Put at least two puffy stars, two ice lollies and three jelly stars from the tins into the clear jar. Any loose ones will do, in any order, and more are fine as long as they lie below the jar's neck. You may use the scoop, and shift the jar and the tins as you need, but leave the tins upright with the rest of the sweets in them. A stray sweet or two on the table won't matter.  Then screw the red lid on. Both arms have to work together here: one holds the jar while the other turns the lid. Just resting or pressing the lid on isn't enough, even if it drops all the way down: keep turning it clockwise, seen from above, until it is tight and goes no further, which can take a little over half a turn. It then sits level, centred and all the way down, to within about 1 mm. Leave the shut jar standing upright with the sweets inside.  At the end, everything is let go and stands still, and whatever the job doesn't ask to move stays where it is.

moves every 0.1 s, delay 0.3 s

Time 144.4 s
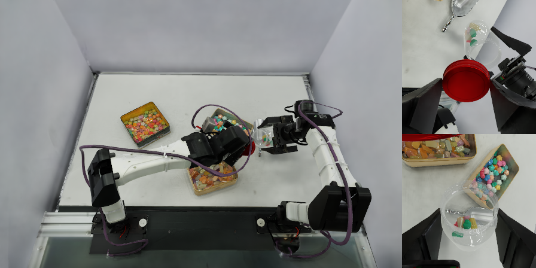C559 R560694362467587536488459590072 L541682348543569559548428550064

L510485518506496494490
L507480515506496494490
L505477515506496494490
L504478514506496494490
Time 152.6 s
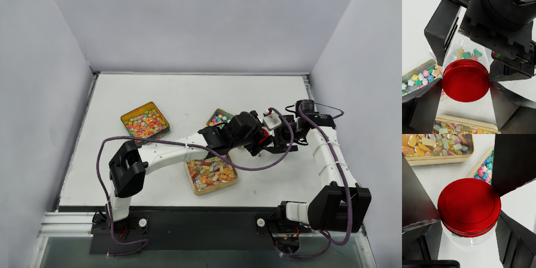C559 R560694363468587537490458590072 L555686359574545549547516413064

R500502497 L501505498520524513490
R500502497 L501506498520524514490
R500502497 L500500500500500500490
R501502497 L500500500500500500490
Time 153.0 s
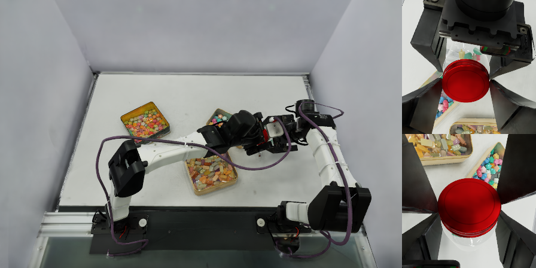C559 R560694363467587538490457590072 L555686359579545542528535410064

R501503497
R501503498 L500500499
R501503498
R501503498 L500501499501501500490
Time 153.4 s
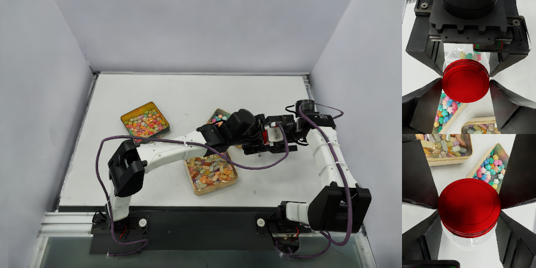C559 R560694363467586538491457590072 L555686359580546538518542411064

R501503498 L500501499503504502490
R501503498 L500501499505506503490
R501503498 L500501500507507505490
R501502498 L500501500508509506490
R501502498 L500501500508510506490
R502503498499499498490 L501502500509511506490
R503503499499499497490 L502502500509512506490
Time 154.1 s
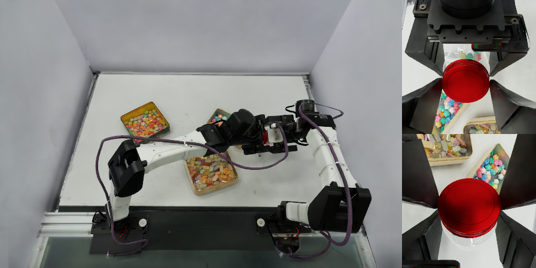C559 R560694363466586538491457590072 L555686359580547537515545412064

R503503499499499497490 L502502501510512507490
R503503499499499497490 L503503501510512507490
R504503500499499497490 L504504502511513507490
R504503500499500497490 L500500500500500500490
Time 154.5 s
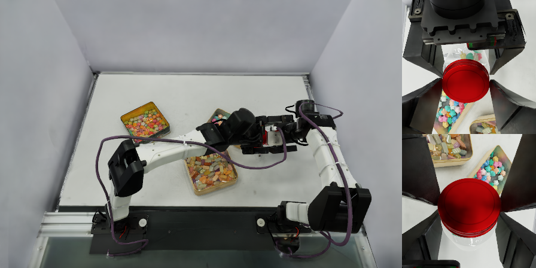C559 R559693362466586537490457590072 L554685359580548535508549413064

R504503500499500497490 L500500500500500500490
R504503500499500497490
R504503501500500497490
R504502502500500497490
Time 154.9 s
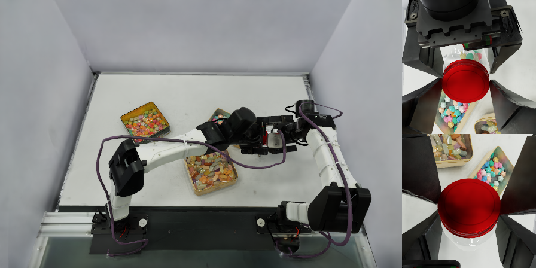C559 R559693362465586537490457590072 L554686358580550533503551414064

R504502502
R504502502 L500499502501500500516
R504502502 L500499502501500500516
R504501502 L500499501501500500516
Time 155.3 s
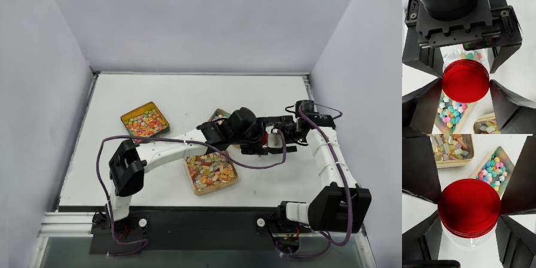C559 R559694362465586536490458590072 L554686358580550532503551414064

R505500507502503498490
R506499508502504499490 L501499502
R505499508501504499490 L501499502
R505499508501504500490 L501498501
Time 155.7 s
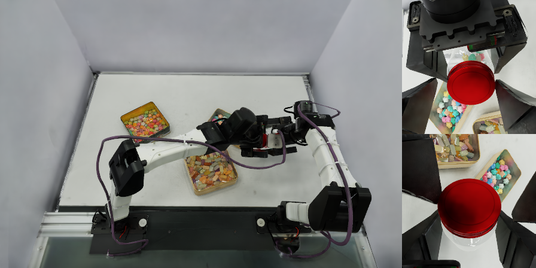C559 R558694360465588534486460590072 L554686358580551532502550414080

R503498507502503500490 L494495497500500500500
R501497506502503501490 L488493492498500502500
R501497505502503501490 L481479485499502500500
R501497505502502501490 L473465478500504498500
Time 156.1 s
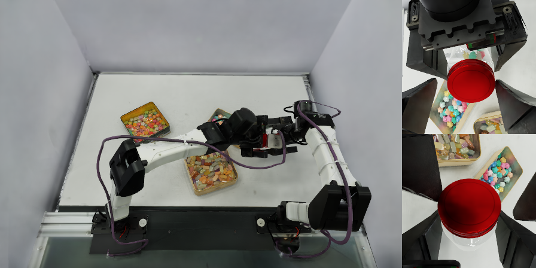C559 R559695360467588533485461591072 L554686358580551532502551414080

R500497504 L455463479501505497500
R500497504 L441467482500506497500
R495494494498502510490 L428483489499506499500
R490491483494503519490 L423496495497505501500
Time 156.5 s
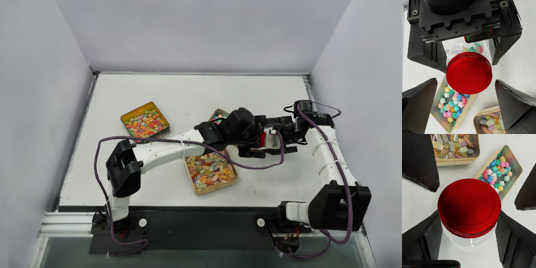C559 R559695361467588534487460591072 L549682356580550533502552415080

R494490473491507526490 L425505496497504503500
R498492462487510530490 L429506494496504502500
R502497458485512532490 L441504493497504501500
R502499458485513532490 L450504493497503501500
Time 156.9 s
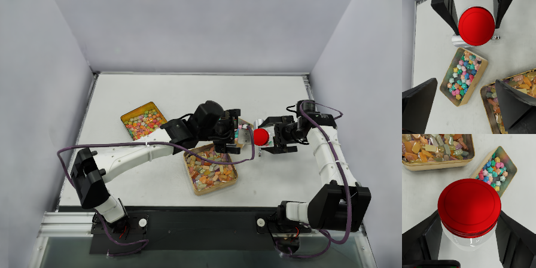C559 R560693361462585536493459591072 L528676358580548534504554416080

R502504466489513531490 L466504491496503501500
R503508473492513529490 L477507490496504501500
R501519480494511527490 L488509487495504501500
R499528485495510526490 L494510486495504501500
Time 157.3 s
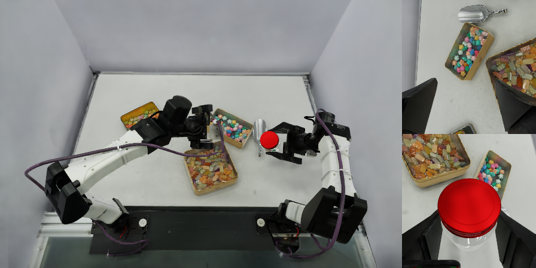C559 R565692354449577537520468593072 L509675361579548538507555417080

R494539484493508525490 L497508485495504501500
R493545485492508525490 L498507486495504500500
R492539487494505520490 L498507486495504500500
R491529490497503515490 L498506486495504500500
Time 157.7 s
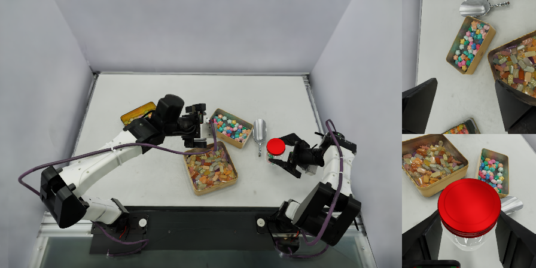C559 R569699349440568541541482590072 L505675362579548538507555417080

R491518494500500510490 L498505488496503500500
R490513494501500508490 L499503492497502500500
R490510493500499508490 L499502496
R489508491499499509490 L500502498
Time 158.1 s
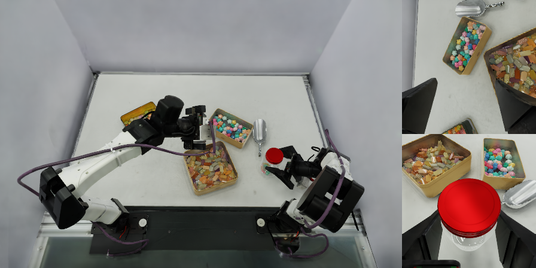C559 R569712346433563540549496587072 L505676360580549535504553415080

R489505491499499509490
R488503491498500509490
R488502490498500508490
R488501490498499507490
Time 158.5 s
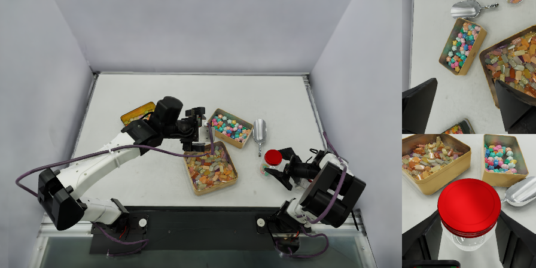C559 R569715347433562541549496587072 L505676358580550533503552415080

R489501490497499507490
R489501489497499507490
R489501490497499507490
R490501490497499506490
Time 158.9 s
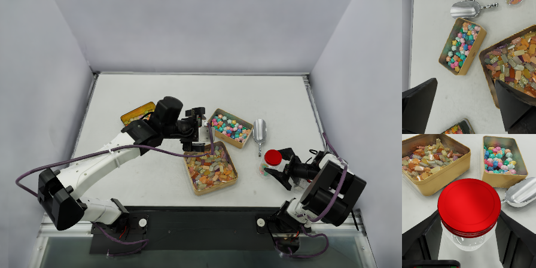C559 R569715347432561541549496587072 L505676358580550533503552415080

R493501492497499505490
R495501494498499503490
R496501495498499502490
R497500495
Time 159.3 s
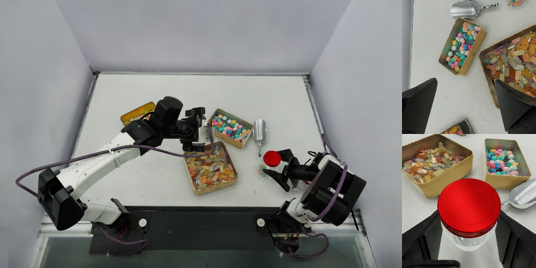C559 R567716346430558541549498587072 L505676358580550533503552415080

R498501496
R499500498
hold
hold
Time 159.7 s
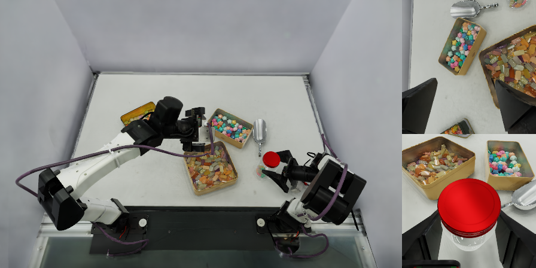C559 R566716345428557540549500587072 L505676358580550533503552414080

R501501500499501499516
R501501500499501499516
R501501500499501499515
hold
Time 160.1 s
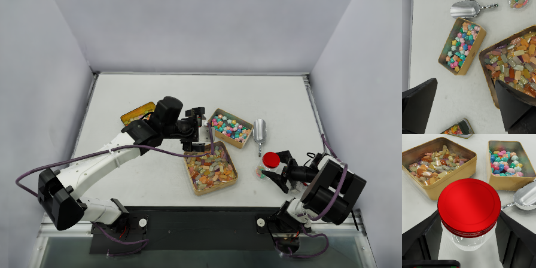C559 R566716344428557540548501587072 L505676358580550533503551414080

hold
hold
hold
R498494495498499502500
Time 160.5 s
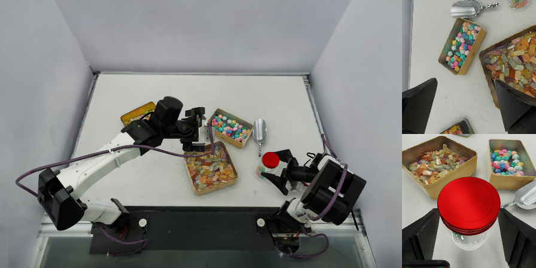C559 R566716344428558539548501588086 L505676358580550533503552414080

R495488489496498504500
R498478488496498504500
R503470491498498502500
R509467497498500500500
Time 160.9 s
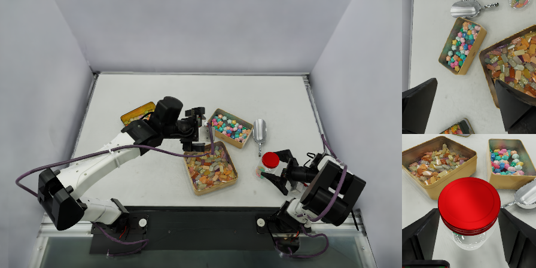C559 R565715343428558539549503587086 L505676358580550533503552414080

R512467499496501499500
R511465502496500495500
R510461506497499491500
R508461509499498488500
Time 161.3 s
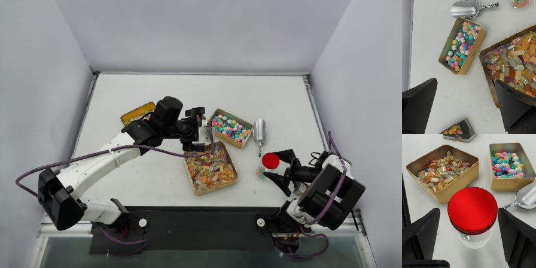C559 R567708341427558537551508586086 L505676358580550533503552414080

R505464510500497489500
R501474507499497493500
R501481506499498495500
R500489504500498497500
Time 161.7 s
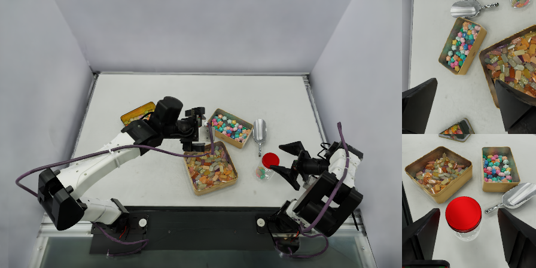C559 R571697344434565538551502586086 L505676358580550533503552414080

R500492503
R500494503
R500494503
R500494504
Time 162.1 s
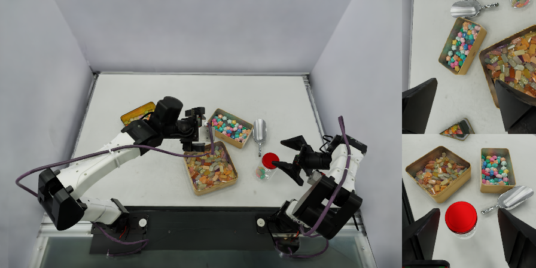C559 R571694345436568536551502586086 L505676358580550533503552414080

R500494504
R501494504
R501497502
hold
